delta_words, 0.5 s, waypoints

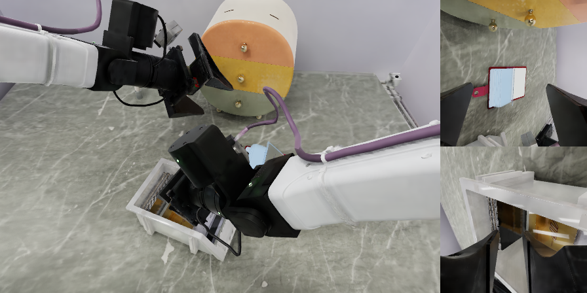R -80 443 265, -47 68 57, 66 70 -29, 32. L -8 361 456, 72 49 49, 62 -77 -13, 91. Camera 501, 2 75 66, 100 -3 0

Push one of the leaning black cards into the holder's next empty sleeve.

R right 9 up 4 near 5 tipnear 1 cw 1 tipright 2 open 1 L right 0 open 1
